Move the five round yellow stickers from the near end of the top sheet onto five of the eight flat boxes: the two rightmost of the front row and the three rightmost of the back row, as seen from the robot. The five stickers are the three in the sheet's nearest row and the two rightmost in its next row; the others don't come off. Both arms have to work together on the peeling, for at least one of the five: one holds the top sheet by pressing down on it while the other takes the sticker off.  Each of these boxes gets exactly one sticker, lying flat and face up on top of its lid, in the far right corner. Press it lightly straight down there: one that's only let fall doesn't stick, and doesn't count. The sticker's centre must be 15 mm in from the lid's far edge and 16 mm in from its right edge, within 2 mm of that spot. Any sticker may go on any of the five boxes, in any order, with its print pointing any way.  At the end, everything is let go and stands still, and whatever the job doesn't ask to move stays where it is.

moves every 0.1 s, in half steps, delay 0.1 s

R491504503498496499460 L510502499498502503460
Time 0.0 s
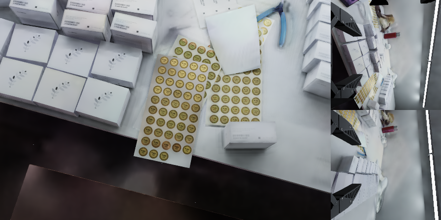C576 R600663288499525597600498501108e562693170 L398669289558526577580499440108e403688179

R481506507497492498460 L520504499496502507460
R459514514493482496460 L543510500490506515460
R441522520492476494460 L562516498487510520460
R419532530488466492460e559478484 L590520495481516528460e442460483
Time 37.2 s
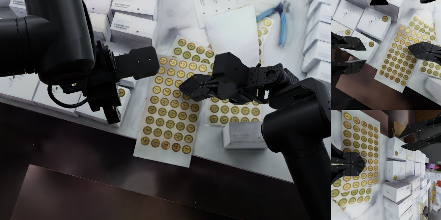C576 R511720318430570514518499598000e576670222 L477706297500600499525499403029e413604277

R501504498 L622498433503488499500
R501506498 L610520437502488501500e600484505
R504506498 L597540445502490501500
R504504498 L557562469502494501500
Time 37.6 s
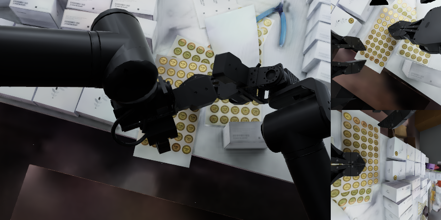C576 R511720318430570514518499598000e576670222 L502710283501600499534499406029e430605280

R501504498 L527578485
R502506497 L504564498
R504506498 L499540497
R503506499 L501516503
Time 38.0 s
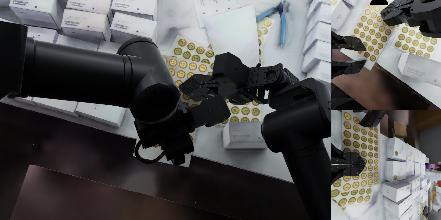C576 R511720318430570514518499598000e576670222 L505722281501600500534499406029e437610281

R501506498 L502506501
R504504498 L502500504
R504504498 L502498504
R501504498
R501504498
R504504498
R504504498
R501504498
R501504498
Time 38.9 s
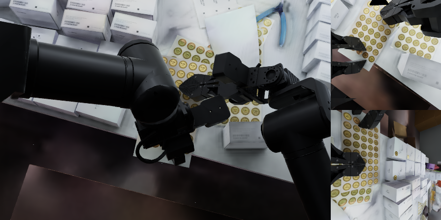C576 R511720318430570514519499598000e576670222 L505722281501600500534499406029e438611281

R504506498
R504506498 L497504501
R502504497 L497506501502502501500
R501504498 L498508499
R503506499 L499508497
R504506498 L498508499
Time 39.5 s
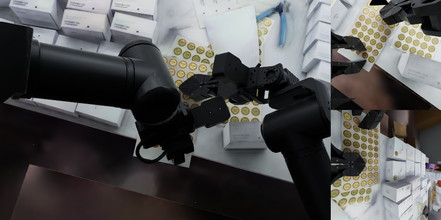C576 R511720318430570514518499598000e576670222 L505723281500600500533500406029e438612281

R504504498 L500508500e495522504
R501504498 L500510500e495524504
R501504498 L500500500
R504504498 L500500500
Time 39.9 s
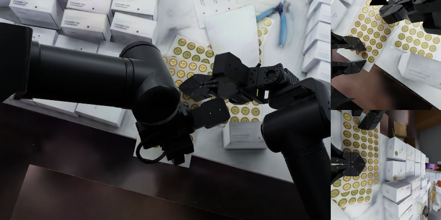C576 R511720318430570514518499598000e576670222 L505724281500600500533500406030e437614282

R504504498
R502504497
R502504497 L500502500500500500485
R504506498 L500504500500500500485
R504506498 L500500500500500500488
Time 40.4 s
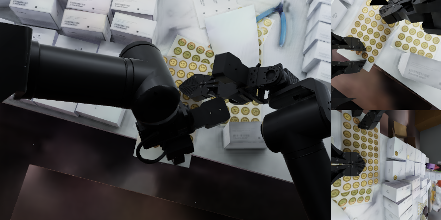C576 R511720318430570514518499598000e576670222 L505724281500600500533500406021e437614282

R504506498 L497496501500500500494
R504506498 L497490501500500500495
R502506497 L497486501
R502508497 L499482502
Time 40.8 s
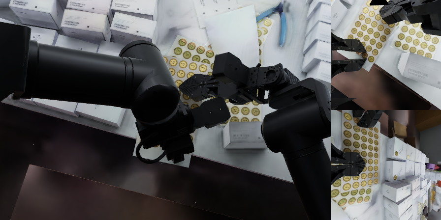C576 R511720318430570514518499598000e576670222 L505722281500600500533500406020e437613282

R504508498 L500482500500500500506e492502502
R504508498 L500488500e493506503
R504506498 L502496497
R504506498
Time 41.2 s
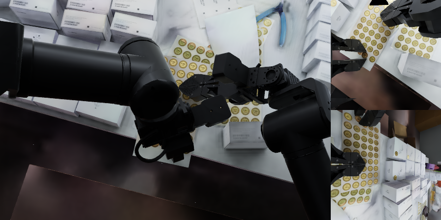C576 R511721318430570514518499598000e576670222 L505720281500600500533500406020e436613282

R504506498
R504506498
R504506498
R504506498
R504506498
R504506498 L500486500
R504506498 L500472500
R504506498 L492440516502498501500
R504504498 L479418527
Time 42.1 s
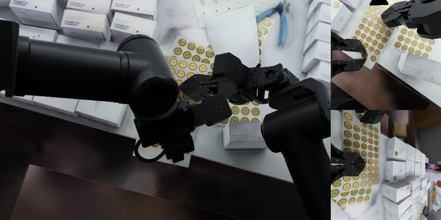C576 R511721318430570514518499598000e576670222 L504716280500600499533499406020e434611281

R504504498 L451436566504480498500
R504504498 L425466589501464498500
R504506498 L405494602502458501500
R504506498 L407502602502458501500
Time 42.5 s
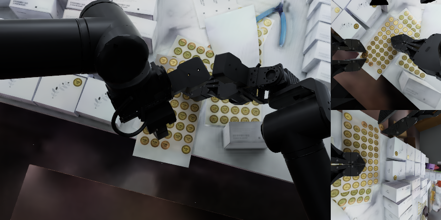C576 R511720318430570514518499598000e576670222 L491706296500600500551500414020e423605280

R504506498 L405506602500458500500
R504506498 L405506602500458500500
R504506498 L403506601502458501500
R504506498 L404506599500458500500
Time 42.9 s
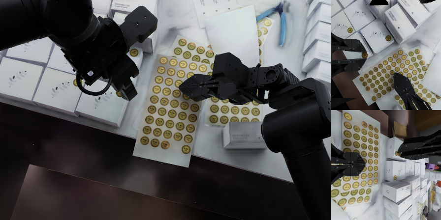C576 R511720318430570514518499598000e576670222 L474707314500600501572500430020e414607279

R504504498 L414506589499462502500
R504504498 L421508582501466503500e508506503
R504504498 L448506556500482500500
R504504498 L463502538
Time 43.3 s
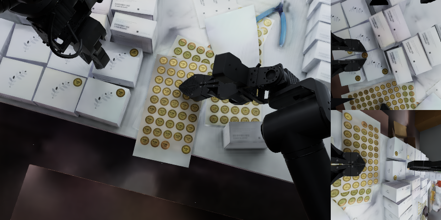C576 R511720318430570514518499598000e576670222 L457708332500600500587500450020e412609279

R504506498 L487500515
R504506498 L499500504
R504506498
R504506498
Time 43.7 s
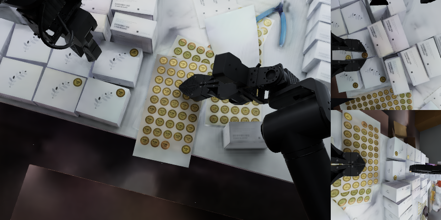C576 R511720318430570514518499598000e576670222 L455708334500600500587500451020e413610279

R504506498
R504506498
R503506499
R504506498
R504504498
R504504498 L499500512
R504504498 L498502521
R504504498 L496508524
R504504498 L495512521
R503504499 L495512511
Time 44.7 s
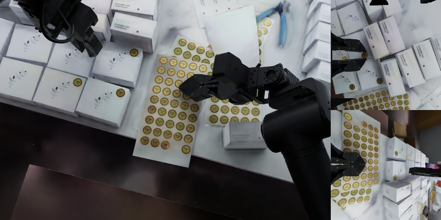C576 R511720318430570514518499598000e576670222 L455709337500600500587500450020e416611280

R504504498 L497512505
R504504498 L497512501
R503504499 L499514502e507496500
R504506498 L497508501e507494500
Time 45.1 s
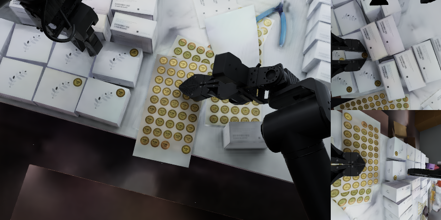C576 R511720318430570514518499598000e576670222 L455712339501600500587499451020e418612281

R504506498 L494504498
R504504498 L496500499
R504504498 L496500499
R504506498 L496500499
R504506498 L496500499
R504506498 L496500499
R504506498
R504506498
R504506498 L497504501
R504506498 L497508501
R503506499 L497510501
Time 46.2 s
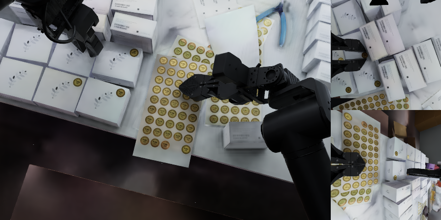C576 R511720318430570514518499598000e576670222 L455712338500600500587500451020e418611281

R504506498 L497508501
R504506498 L499506502
R504506498 L500500500
R504506498
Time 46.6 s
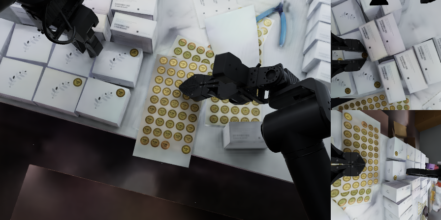C576 R511721318430570514518499598000e576670222 L454713338500600500587500451020e418612281

R503504499
R504504498
R504504498 L500502500
R503504499
R504506498
R504506498
R504506498
R504506498
R503506499
R503506499
R504506498
R504504498
R504504498 L500502500500500500514
R504504498 L500502500500500500511
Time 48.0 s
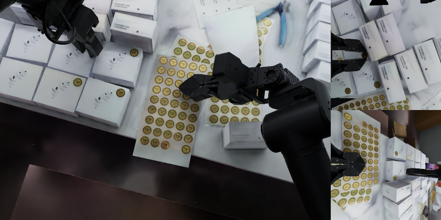C576 R511720318430570514518499598000e576670222 L454713338500600500587500451022e418612281

R504504498 L500502500500500500508
R504504498
R504504498
R504506498
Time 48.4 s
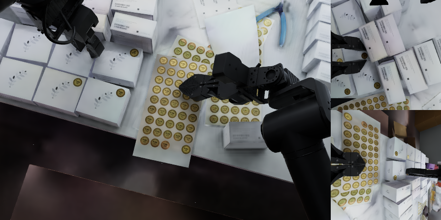C576 R511720318430570514518499598000e576670222 L454713339500600501587500451029e418611280

R503506499
R504506498 L502488497
R504506498 L502472494
R504506498 L527460470
R503506499 L552456448
R503504499 L578474420501520498500
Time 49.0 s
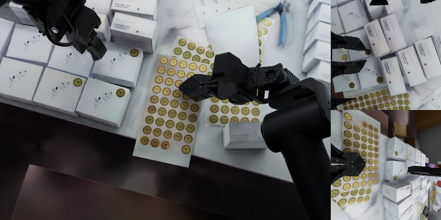C576 R511720318430570513518499598000e576670222 L460707332500600500587500451029e417608280

R504504498 L590488406500536500500
R504504498 L604494396498542499500
R504504498 L606492400501542498500
R504504498 L601494400501544498500
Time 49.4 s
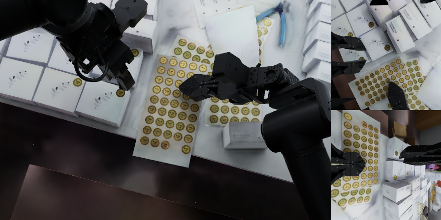C576 R511720318430570513518499598000e575670222 L476707315500600499574500433029e418604279

R503506499 L603494398501544498500
R503506499 L604494399501542498500e572480500
R504506498 L601496400500542500500e582484497
R504504498 L593516408502538501500
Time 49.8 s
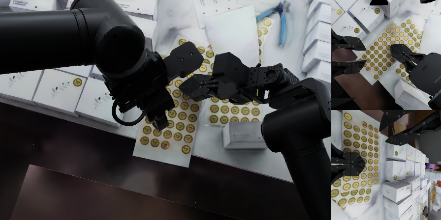C576 R511721318430570513518499598000e575670222 L496706294500600499551499414029e429602279

R504504498 L589536415501534498500
R504504498 L555562443500520500500
R503504499 L529572471
R504506498 L507558493e508554510
